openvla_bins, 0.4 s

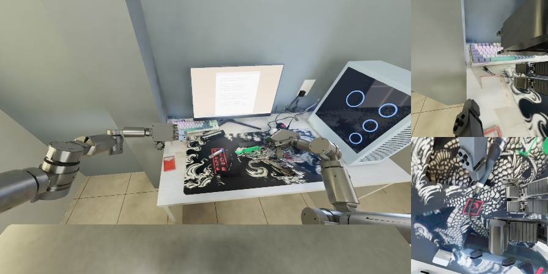R 428 87 831, 19 81 55, -10 58 -81, 59, tips -60 -58 142, -73 -123 140, -52 -146 140, -6 -90 64. L -203 17 824, -23 34 91, 82 -43 37, 94, tips -60 62 142, -80 167 130, -58 193 128, -11 105 32. Base. Camera 686, 1 -69 -72

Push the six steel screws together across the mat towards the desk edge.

124 129 126 127 129 129 126 128 128 128 128 128 128 128 129 128 128 128 128 128 128 128 128 128 128 189 128 128 128 128 128 128 128 128 128 128 128 128 128 128 128
